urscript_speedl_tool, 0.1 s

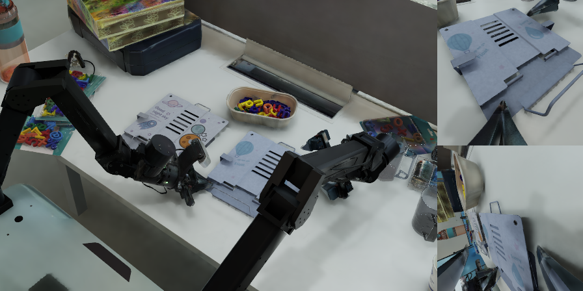R 229 1003 972, -48 59 65, 39 81 -44, 86. L -19 1042 939, 81 54 24, 29 0 -96, 0. Camera 1054, 0 70 72, 100 -1 0

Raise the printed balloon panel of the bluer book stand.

speedl(in_tool([-0.011, -0.011, 0.034, 0.00, 0.00, 0.00]), a=5) # right
rq_move(0) # right
speedl(in_tool([-0.005, 0.002, 0.002, 0.00, 0.00, 0.00]), a=5) # left
rq_move(255) # left
